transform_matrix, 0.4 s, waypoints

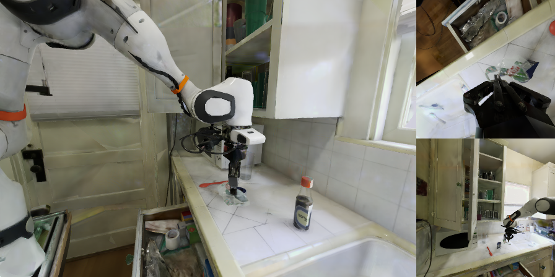R 568 -204 115, -1 1 -100, 76 65 0, 3. Camera 209 -572 390, 56 80 -20, 82 -57 0
matrix: -0.648 0.761 -0.010 0.568 0.761 0.648 0.009 -0.204 0.013 -0.002 -1.000 0.115; gripper: 0.003

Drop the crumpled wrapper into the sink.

matrix: -0.646 0.763 -0.008 0.571 0.763 0.646 0.008 -0.205 0.011 -0.001 -1.000 0.114; gripper: 0.000
